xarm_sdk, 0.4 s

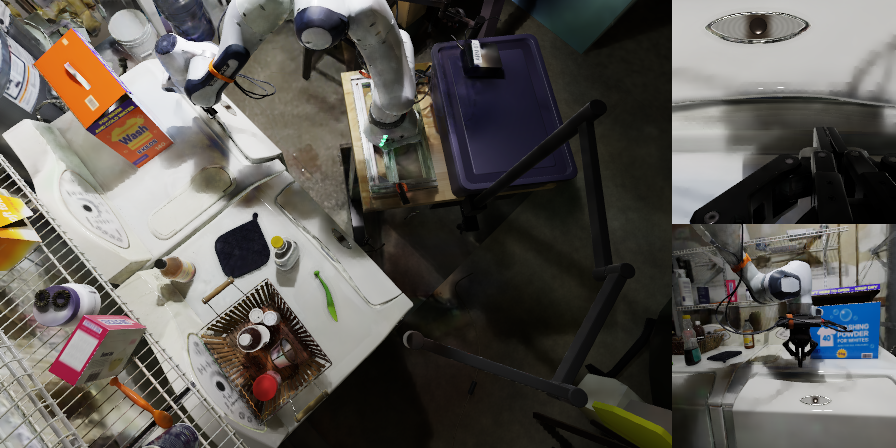R 616 -96 43, -2 1 -100, -56 83 2, 0. Camera 272 660 1192, -4 -25 -97, -99 14 0
arm.set_servo_cartesian([615.9, -96.2, 42.7, 178.7, -0.6, -145.9])
arm.set_gripper_position(0)

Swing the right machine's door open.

arm.set_servo_cartesian([634.6, -108.4, 21.4, 180.2, -0.3, -145.4])
